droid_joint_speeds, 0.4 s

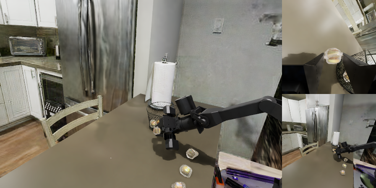R joints -12 98 63 0 -5 -57, 478 -91 74, 81 -9 -57, 39 -64 66, 36. Camera 249 542 496, 43 -83 -35, -88 -48 6

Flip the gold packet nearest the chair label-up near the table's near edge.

[-0.08, -0.14, -0.18, 0.07, -0.08, 0.36, 0.62]
